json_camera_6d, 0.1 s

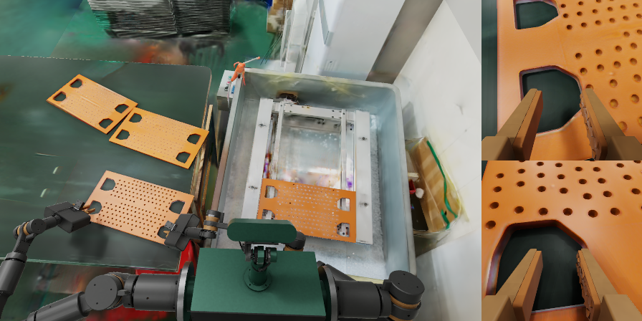R -305 290 1249, -70 9 71, 40 -77 49, 21. L -642 205 1257, 34 -14 93, 87 41 -25, 23. Camera 1237, 1 -52 -85
{"right": {"position": [-0.305, 0.290, 1.249], "rotation": [-0.593, -0.628, -0.504, 0.402, -0.773, 0.491], "gripper": 0.021}, "left": {"position": [-0.642, 0.205, 1.257], "rotation": [0.350, -0.900, -0.258, 0.874, 0.413, -0.255], "gripper": 0.023}}

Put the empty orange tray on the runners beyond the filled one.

{"right": {"position": [-0.306, 0.297, 1.243], "rotation": [-0.596, -0.628, -0.500, 0.406, -0.773, 0.488], "gripper": 0.021}, "left": {"position": [-0.642, 0.205, 1.257], "rotation": [0.349, -0.901, -0.258, 0.875, 0.413, -0.255], "gripper": 0.021}}
